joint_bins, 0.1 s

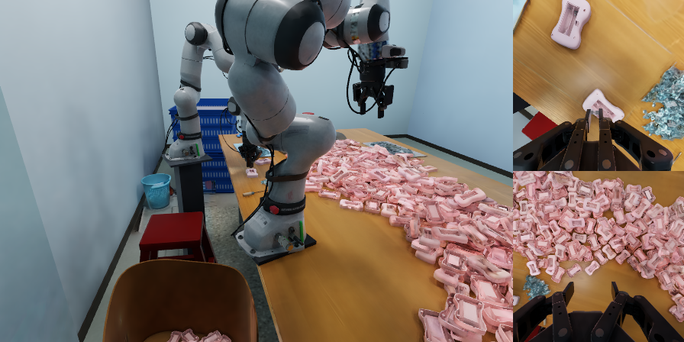R joints 33 -55 -23 -149 -22 106 23, 340 -469 359, 18 0 -98, -2 -100 0, 70. L joints -32 12 -35 -146 15 152 -103, 160 57 46, 0 3 -100, 38 -92 -3, 17. Camera -464 -1113 527, 46 81 -36, 87 -49 0

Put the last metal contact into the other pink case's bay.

128 128 128 128 128 128 128 200 128 128 128 128 128 128 128 0
